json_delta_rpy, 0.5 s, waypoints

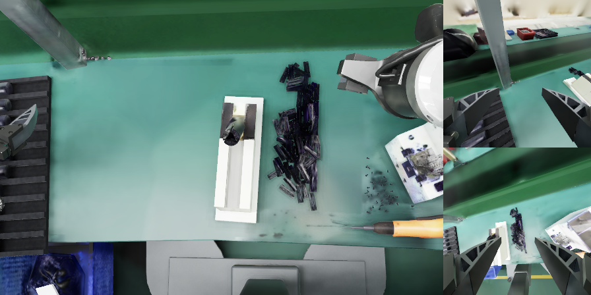R 339 -138 318, 34 16 -93, -18 -95 -24, 60. L 361 405 221, 75 -34 -58, -39 -92 3, 90. Camera 146 -2 865, 21 10 -97, 2 -100 -10

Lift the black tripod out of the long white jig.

{"right": {"position": {"x": -33.1, "y": 161.1, "z": -45.4}, "rotation": {"roll": 1.8, "pitch": 16.7, "yaw": -18.5}, "grip": 0.66}}
